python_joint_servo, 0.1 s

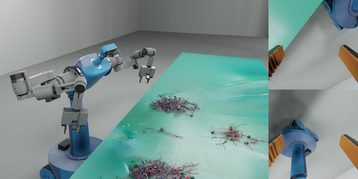R joints 59 14 -108 -73 -115 -100, 393 -489 145, -30 0 -95, -67 -72 20, 68. L joints -66 12 -110 -112 121 4, 382 491 156, -29 0 -96, -64 -74 20, 68. Base. Camera 1265 -1397 840, -43 83 -34, 89 46 0
right.servo_j([1.024, 0.239, -1.891, -1.268, -2.008, -1.742])
right.gripper.move(0.068)
left.servo_j([-1.151, 0.204, -1.926, -1.956, 2.107, 0.065])
left.gripper.move(0.068)
base.move(0.000, 0.000, 0.000)

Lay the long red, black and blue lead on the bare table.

base.move(0.008, -0.006, -0.008)
